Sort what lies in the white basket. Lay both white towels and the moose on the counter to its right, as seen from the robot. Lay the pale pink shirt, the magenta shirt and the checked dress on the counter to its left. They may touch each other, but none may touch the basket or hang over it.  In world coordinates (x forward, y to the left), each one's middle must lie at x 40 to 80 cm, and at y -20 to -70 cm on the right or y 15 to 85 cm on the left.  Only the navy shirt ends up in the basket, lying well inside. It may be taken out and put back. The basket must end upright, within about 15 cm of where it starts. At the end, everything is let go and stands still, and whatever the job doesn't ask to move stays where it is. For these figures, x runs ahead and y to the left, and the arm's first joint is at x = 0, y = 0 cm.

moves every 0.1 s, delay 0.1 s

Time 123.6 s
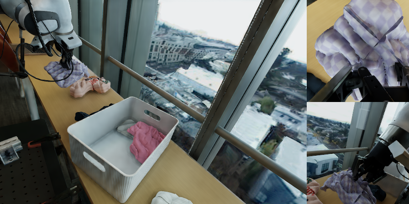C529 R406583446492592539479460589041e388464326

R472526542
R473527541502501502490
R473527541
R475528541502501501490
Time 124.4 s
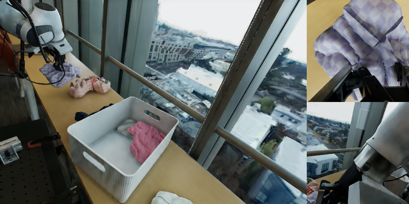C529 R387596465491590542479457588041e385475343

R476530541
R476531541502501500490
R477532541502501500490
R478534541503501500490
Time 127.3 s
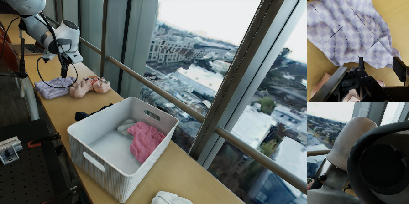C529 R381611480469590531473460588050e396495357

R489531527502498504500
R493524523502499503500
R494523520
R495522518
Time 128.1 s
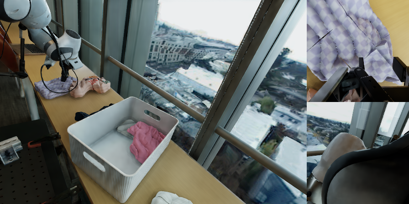C529 R377620486465588532472458586050e396506363

R497520515501500502500
R497519514
R498516512
R499514511
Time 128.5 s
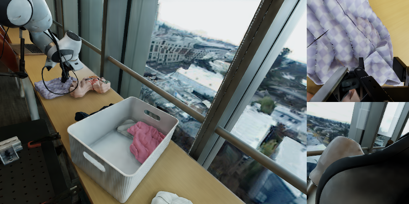C529 R376622487464588532472457586050e396509364

R499513510
R499512509
R499511509
R499510508
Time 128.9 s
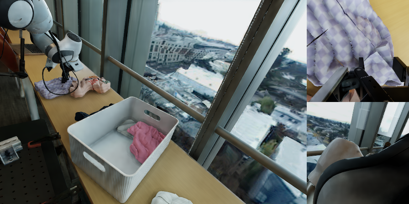C529 R376624488463588532472457586050e396511364

R500507507
R501502506
R502499503
R502498501
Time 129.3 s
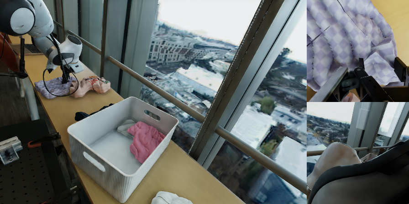C529 R375626490463587532473457586050e396514366

R502498499
R501499498
R501499498
R501499498
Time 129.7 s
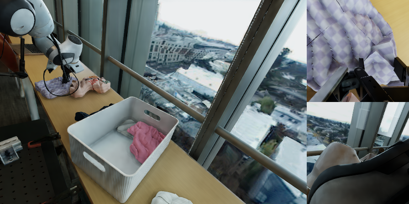C529 R376626490463587533473456586050e395514366

R501499498
R501499498
R501499498
R501499498
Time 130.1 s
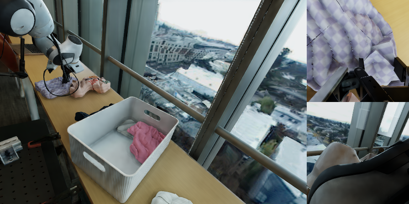C529 R376626490463587533473456586050e395514366

R500499498
R500499498
R500499498
R500499498
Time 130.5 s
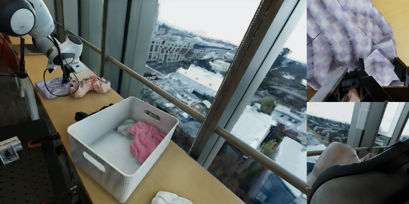C529 R376626490463587533473456586050e395514366

R500499498
R500499498
R500499498
R500499498
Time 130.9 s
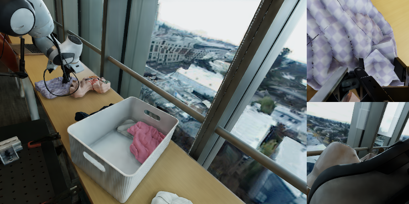C529 R376626490463587533473456586050e395514366

R500499498
R499500498
R499500498
hold
hold
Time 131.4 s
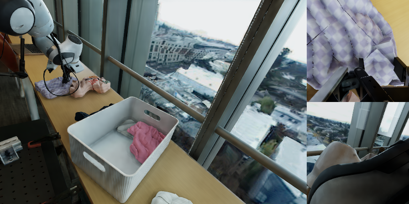C529 R376626490463587533473456586050e395514365

R508480492
R517460484
R528442476499500499500
R535431469498499499500
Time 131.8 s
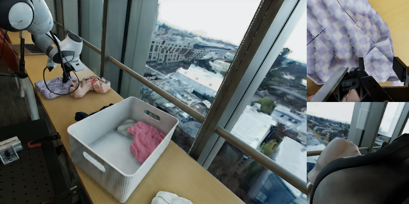C529 R378621489464587533473456586050e396509364

R539431463496500498509
R540435461495500497509
R537447462495500497510
R534457465495501497500
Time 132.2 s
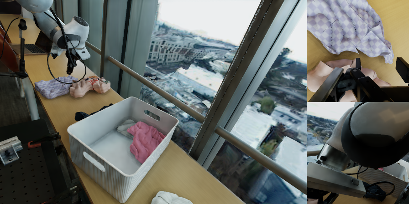C529 R390601481466589530472460587059e399493355

R532469467496501497505
R533478470496501497500
R534484471496501497500
R536487471496500496500
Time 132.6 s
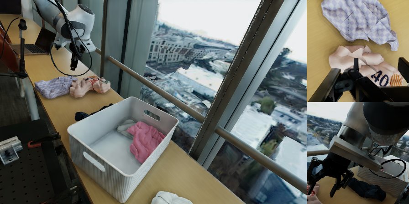C529 R400590472468591527473464589065e400483347

R538490472497500496500
R539492472497499496500
R540495472497499495500
R540496472497499495500
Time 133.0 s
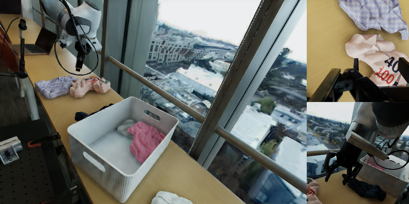C529 R412587463471593524474468591065e401479342

R540498473497499495500
R539499473497498495500
R540500473497498495500
R540501474498498495500
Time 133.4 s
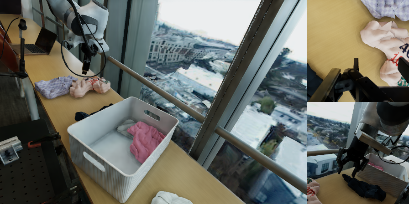C529 R424586454474594521474472593065e403476338

R540502474498498495500
R540502474497498495500
R540503474497498494500
R541503475497498494500
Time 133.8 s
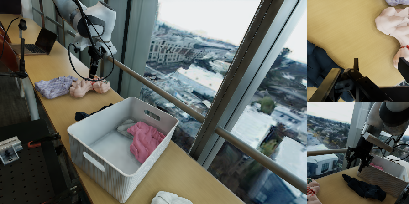C529 R436587446477596519474476593065e404474335

R540503475497498495500
R540503475497498495500
R541503476497498495500
R541503476497498495500
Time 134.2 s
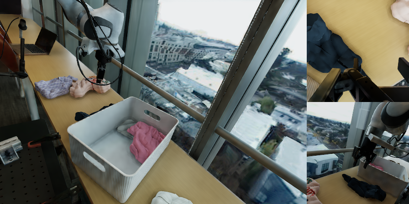C529 R448588437481597516474479594065e406473333

R541503476497498495500
R541503476497498495500
R541503476497497495500
R541503476497497495500
